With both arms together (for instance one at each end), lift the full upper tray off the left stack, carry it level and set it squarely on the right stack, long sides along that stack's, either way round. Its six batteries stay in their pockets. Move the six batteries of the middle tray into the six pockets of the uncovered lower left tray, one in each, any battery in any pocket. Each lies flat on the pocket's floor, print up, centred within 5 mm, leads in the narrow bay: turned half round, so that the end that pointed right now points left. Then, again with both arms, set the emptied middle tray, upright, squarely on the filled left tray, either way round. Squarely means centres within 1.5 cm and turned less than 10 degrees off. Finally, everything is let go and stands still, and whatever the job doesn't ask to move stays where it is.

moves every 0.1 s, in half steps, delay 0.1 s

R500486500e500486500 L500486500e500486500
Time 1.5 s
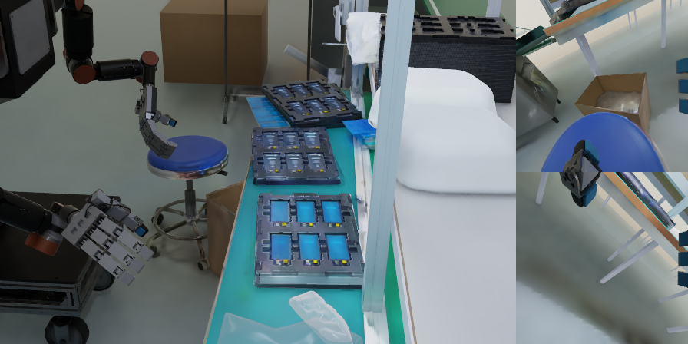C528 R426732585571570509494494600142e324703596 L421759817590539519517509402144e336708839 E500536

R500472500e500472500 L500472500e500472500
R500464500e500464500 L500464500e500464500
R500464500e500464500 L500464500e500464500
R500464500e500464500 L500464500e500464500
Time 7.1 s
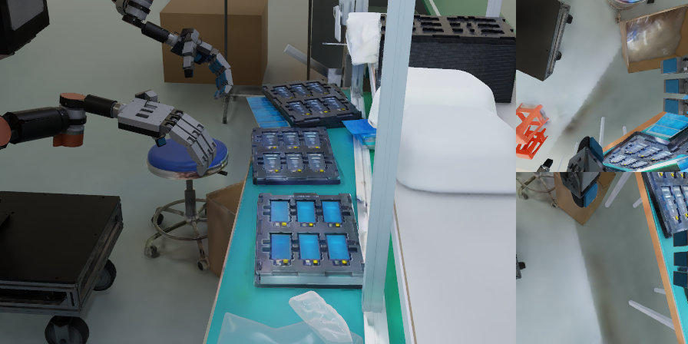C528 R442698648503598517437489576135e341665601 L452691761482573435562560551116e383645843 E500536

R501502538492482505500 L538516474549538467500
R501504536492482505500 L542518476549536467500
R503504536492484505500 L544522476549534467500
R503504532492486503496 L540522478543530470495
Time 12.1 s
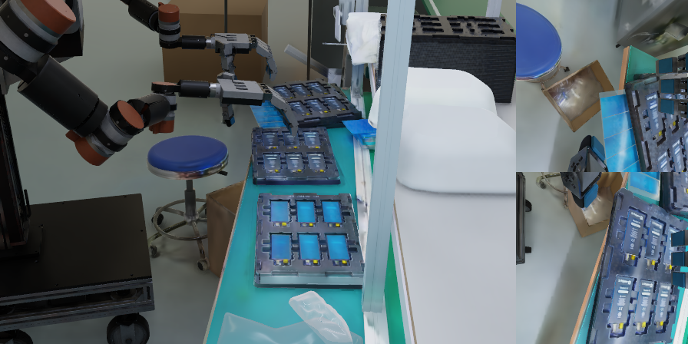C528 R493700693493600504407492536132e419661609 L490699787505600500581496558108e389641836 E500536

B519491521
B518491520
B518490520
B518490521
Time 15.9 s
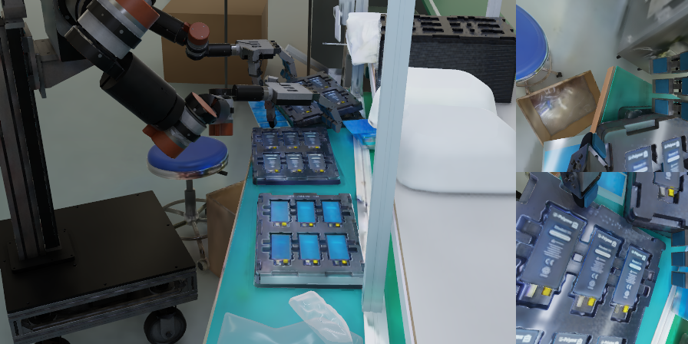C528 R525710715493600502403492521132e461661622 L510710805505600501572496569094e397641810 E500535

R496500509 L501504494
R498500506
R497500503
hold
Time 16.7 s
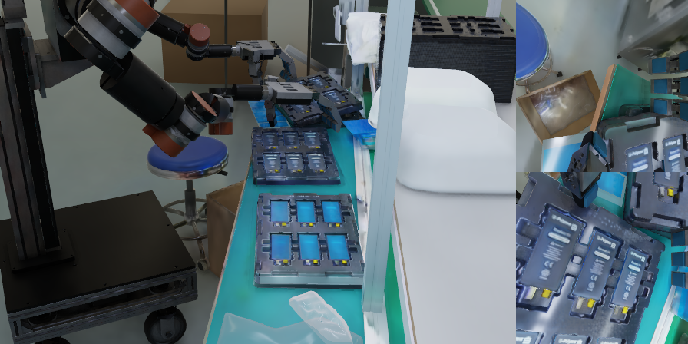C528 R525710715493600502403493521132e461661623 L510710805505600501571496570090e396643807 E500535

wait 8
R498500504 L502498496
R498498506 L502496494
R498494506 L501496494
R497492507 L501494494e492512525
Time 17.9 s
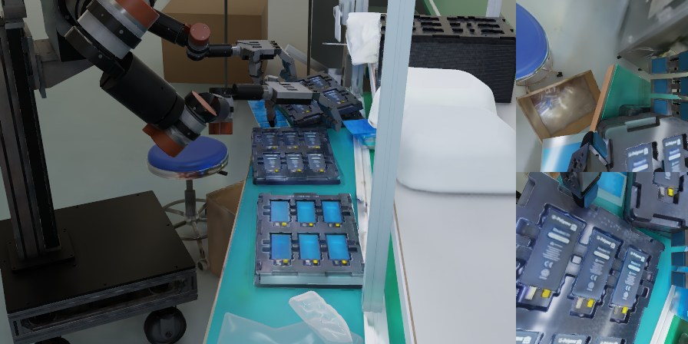C528 R526709715493600502403493522132e461661623 L510710805505600501571496570090e396643808 E500535

R496488505 L502490496e488518538
R496486505 L502488496e491514537
R497480503 L501480494e490512539
R497474503 L501476492e490512539
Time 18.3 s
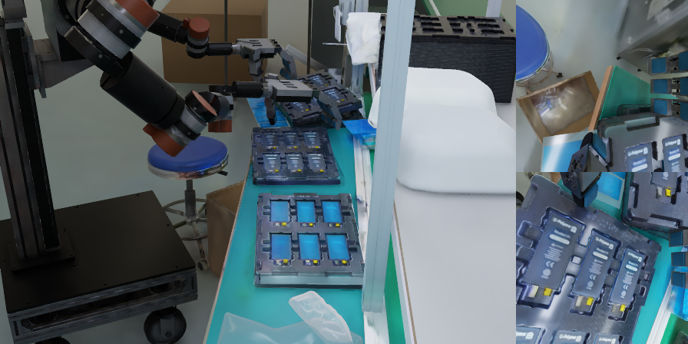C528 R525707715493600501403493522131e461661623 L510708805504600502571496570091e394645812 E500535

R497472497 L500474485
R496472490 L500474480
R497480488 L500480480
R496488490 L500486480
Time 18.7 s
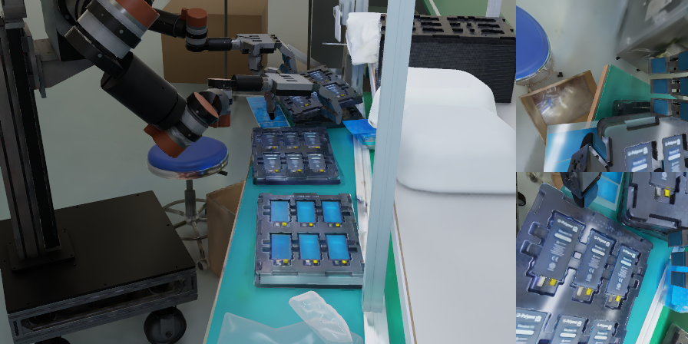C528 R525702713493600501403493522130e462661620 L510704803504600502571496570091e393647817 E500535

R497494497 L499492487
L501496492
R497498503 L502498494
R497498503 L500498496
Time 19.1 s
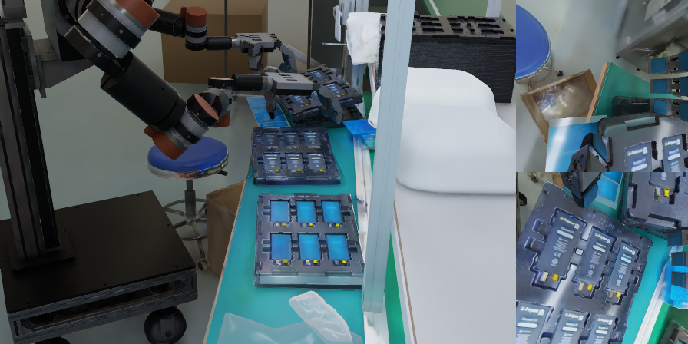C528 R525701712493600502403493522130e462661619 L510703801504600502571496570091e392647817 E500535

R498498504 L500498496
R498498504 L502498496
R497498503 L502498496
R497498503 L501496494
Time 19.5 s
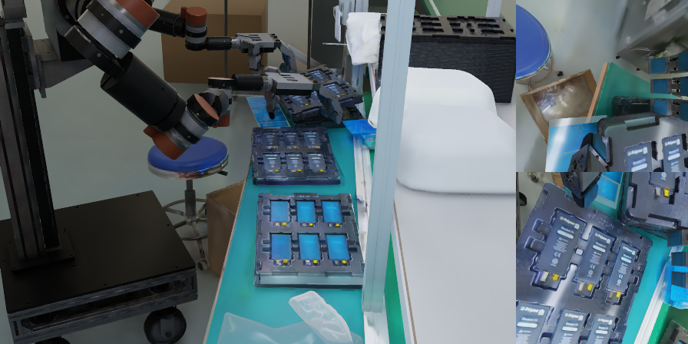C528 R525701712493600502403493522130e462661618 L510703801504600501571496570091e392647817 E500535

R498498504 L501496494
R498498506 L502498496
R498498506 L502498496
R497498503 L500498496
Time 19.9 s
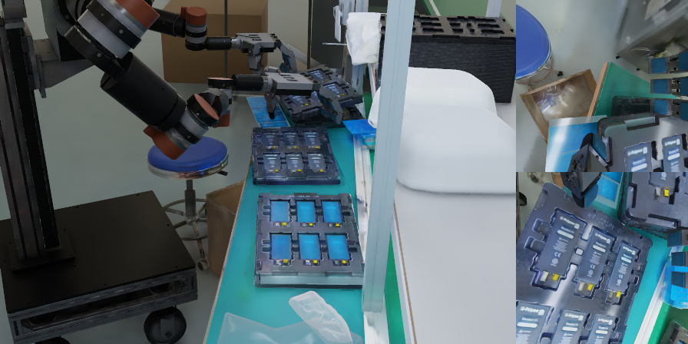C528 R525701712493600502403493522130e462661618 L510703801504600501571496570091e392647817 E500535

R497498503 L500498496
R498498504 L500498496
R498498504 L502498494
R496498505 L496498494
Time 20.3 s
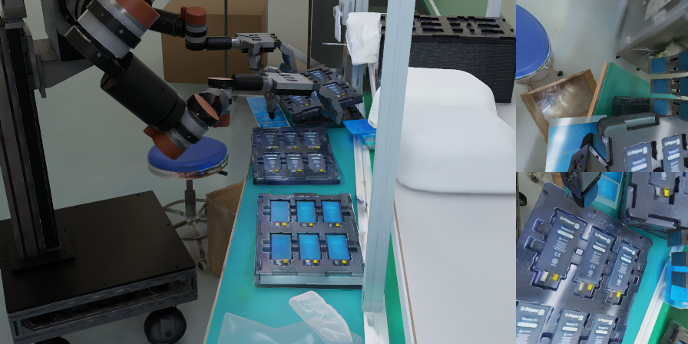C528 R525701712493600502403493522130e462661618 L510703801504600501571496570091e392647817 E500535

R494496504 L490496493498498499500
R492496503502494501500 L482496492498494499500
R491496501502492501500 L474496489498494499500
R491496501502490501500 L465496485497492501500
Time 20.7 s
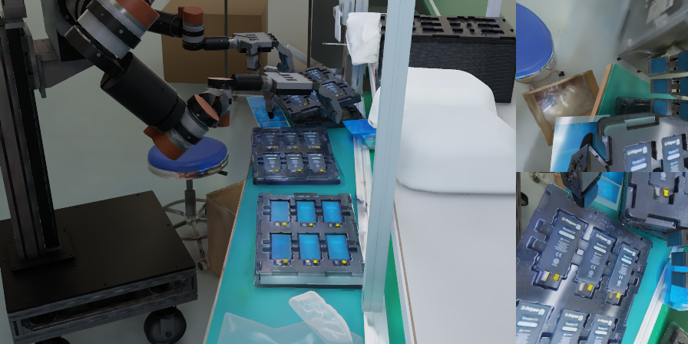C528 R524701712493600502402492519130e463661617 L507702800505600502569496572091e390649818 E500535

R488496502502488501500 L459496485497490501500
R487494499500486500500 L451496483498488499500
R487494501500486500500 L445496481498488499500
R486494503502484501500 L438496476498486499500
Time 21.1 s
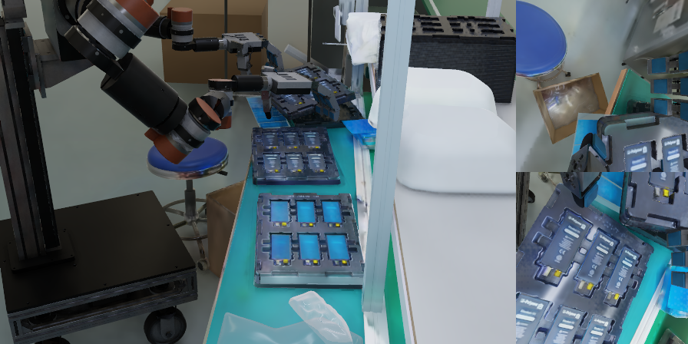C528 R522700712492600501401492510130e464661612 L498701798504600502562496578091e385655819 E500535

R484494502502482501500 L434494476498484499500
R484494502500482500500 L433494474498484499500
R483494504500482500500 L435494475498484499500
R485494505502482501500 L439496474498484499500
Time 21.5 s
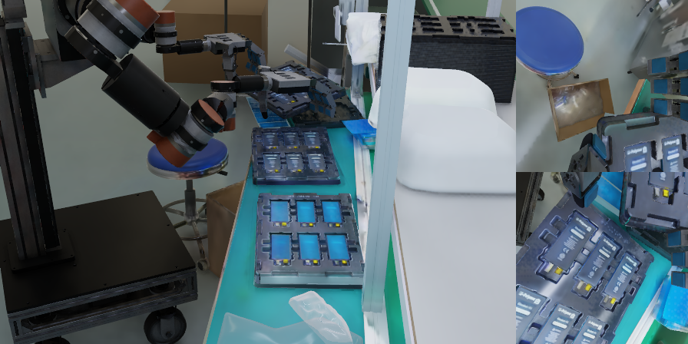C528 R519699712492600500400492498130e466660607 L483700795504600503551496586091e378661816 E500535

R487494505502484501500 L446496475498486499500
R489494506500486500500 L454496476498488499500e488506477
R489494506500488500500 L461496479498490499500e493502480
R491496507502490501500 L470494483498492499500
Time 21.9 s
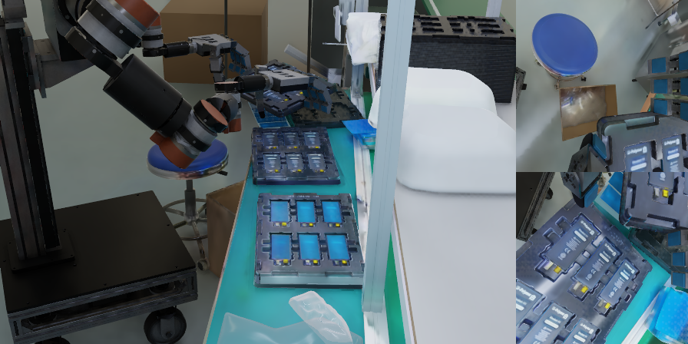C528 R517698713492600499401492486130e468658603 L472700791504600503542496591091e374664810 E500535

R491496507501492503500 L476496485498494499500
R494496504499494502500 L483496489498496499500
R494496504 L489496491
R494498504 L496496494
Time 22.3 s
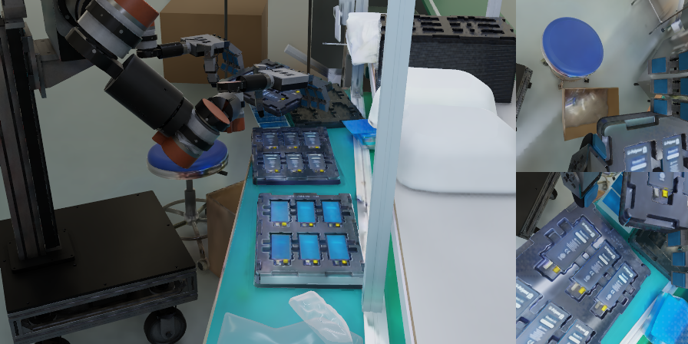C528 R516698713492600499402492482130e470657602 L467699789503600503537496593091e372664808 E500535

R495498502 L500498496
R497498503
R496500505
R496500505 L502498496
R495498502 L502498496
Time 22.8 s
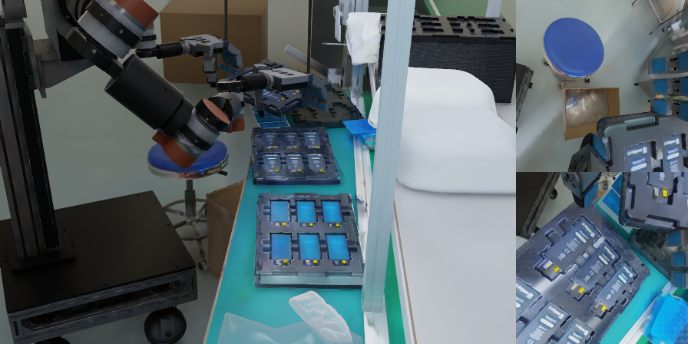C528 R516698713492600498402492482130e470657602 L467699788503600503537496593091e372665807 E500535

R495498502 L502498496
R497498503 L502498496
R497498503 L502496496
R495498502 L502496496 B500494494
R495498502 L502498496 B500490489
R496498505 B499485484
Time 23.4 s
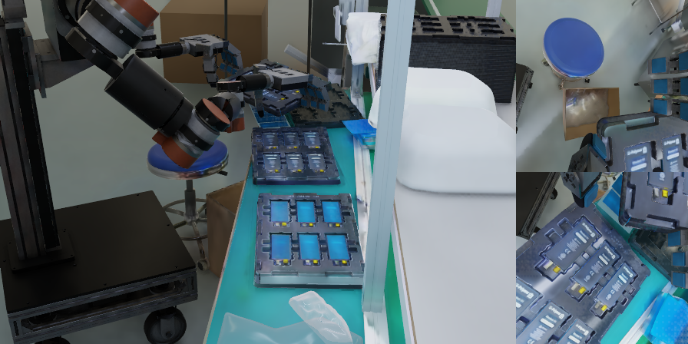C528 R516698713492600498402492482130e469657601 L467699788503600503537496593091e372665807 E500535

R496500505 L502498496 B499481480
R497500503 L502498496 B499479478
R495498502 L501498496 B499478477
R495498502 L501498496 B499478476
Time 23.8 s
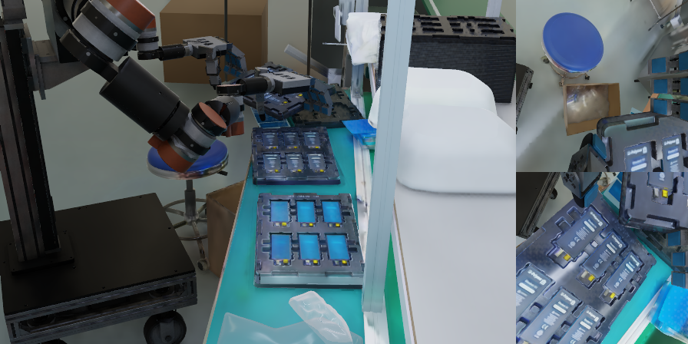C528 R518698705492600499402492485130e468657595 L470699781503600503540496592091e376665803 E500535

R497498503 L501496496 B499479476
R497498503 L501496496 B499479476
R497498503 L503498497 B499479476
R497498503 B499479476
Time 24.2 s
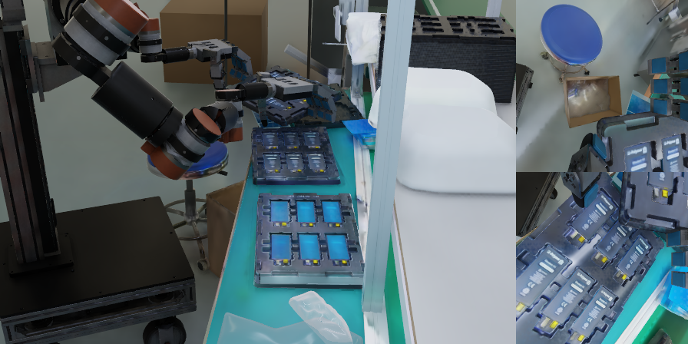C528 R519698694492600499401492489130e465657586 L475699772504600503544496590091e382665798 E500535

R494498504 L501498496 B500479476
R494500504 L501496496 B500479475
R497500503 L501496496 B500479475
R497498503 B499479475
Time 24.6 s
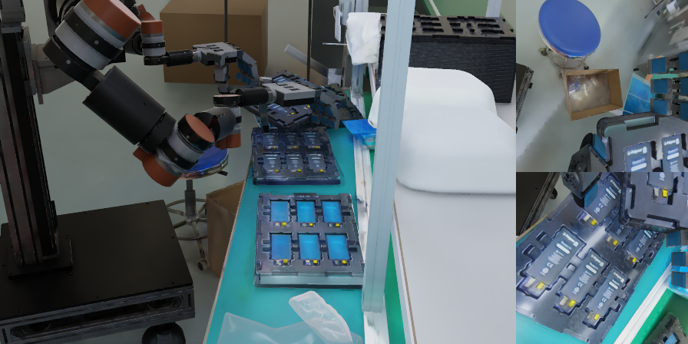C528 R520698683492600499401492493130e461657577 L479699763504600502547496588091e387665793 E500535

R497498503 B499479476
R495498503 B499479476
R495498503 B499478476
R497498503 B499478476
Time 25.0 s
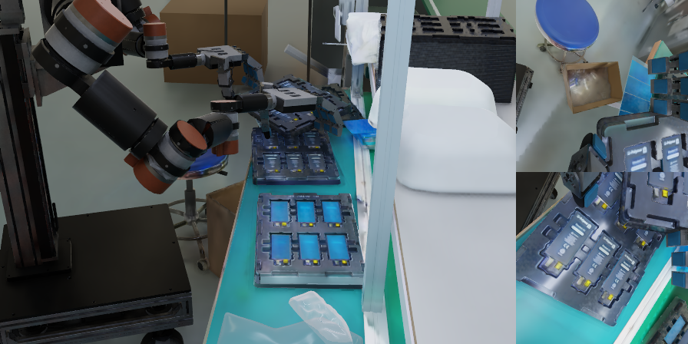C528 R521698672492600500400492497130e458657569 L483699754504600502551496586091e393665787 E500535

R497498505 B499478476
R497498505 B499479475
R497498503 B500479475
R495498503 B500479475
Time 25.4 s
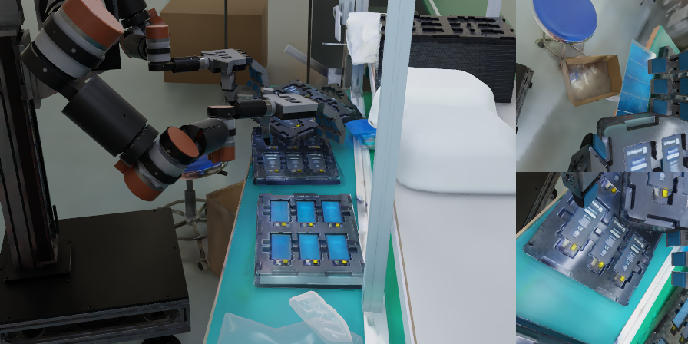C528 R521698661492600500400492501130e454657560 L487699744504600502554496584091e398665781 E500535

R495500503 B500479476
R497500504 B500479476
R497498504 B499479476
R497498504 B499479476
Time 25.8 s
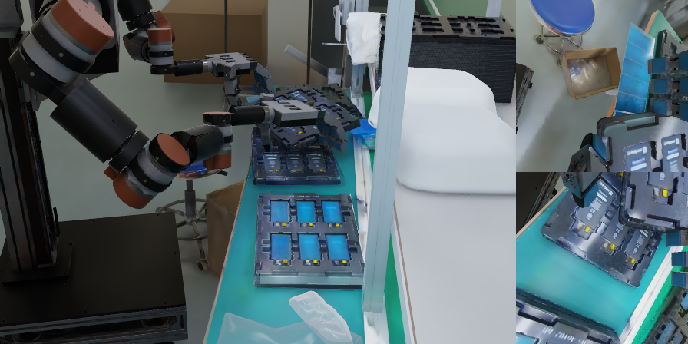C528 R521698650492600500400492505130e450657552 L490699734504600502558496582091e402665775 E500535

R497498506 B499479476
R497498506 B500479476
R495498503 B500479476
R496498503 B500479476
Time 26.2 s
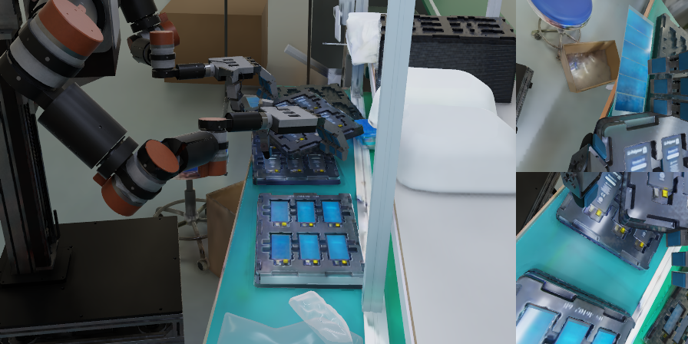C528 R520698639492600501401492509130e445657544 L493699725504600502561496579091e407665769 E500535

R498498504 B500479475
R498498504 B499479475
R496498504 B499479475
R496500504 B499479476
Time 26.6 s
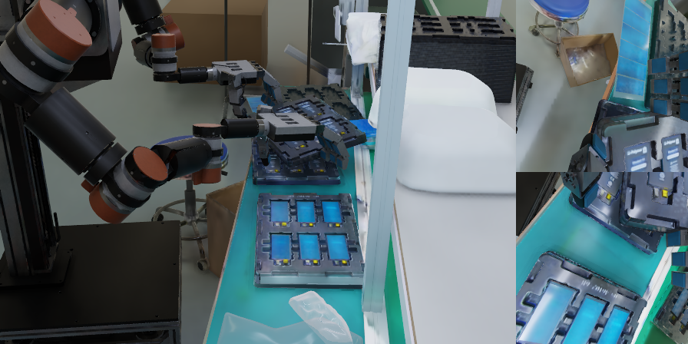C528 R519698628492600501401492513130e440657536 L495699715504600502564496577091e411665762 E500535

R498500504 B500479476
R498498506 B500479476
R498498506 B500479476
R498498504 B500479475
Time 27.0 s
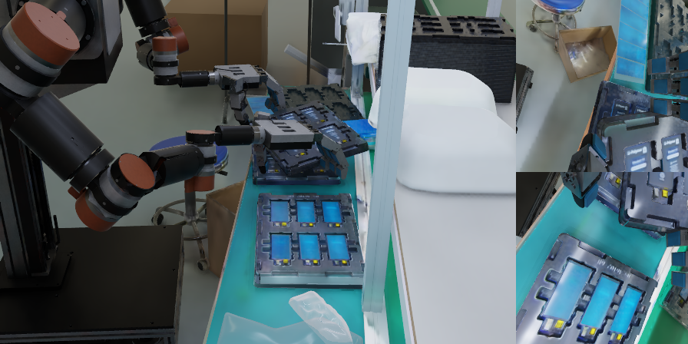C528 R517698617492600501402492517130e435657529 L497699705504600501567496574091e415665755 E500535

R498498504 B500479475
R496498504 B500479475
R496498504 B500479476
R498498504 B500479476
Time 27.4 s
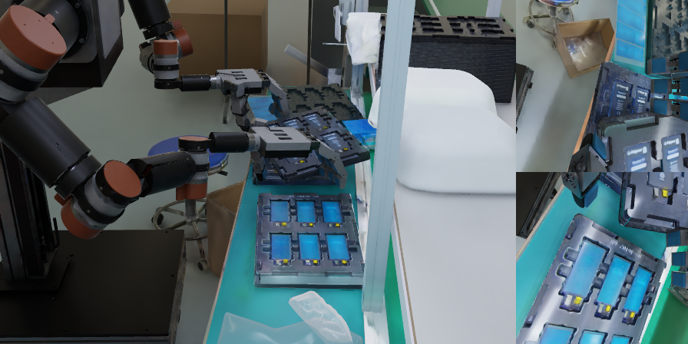C528 R515698606492600502403492521130e429657521 L499699695504600501570496571091e419665749 E500535

R498498504 B500479476
R498498504 B500479476
R498500506 B500479476
R498500506 B500479476
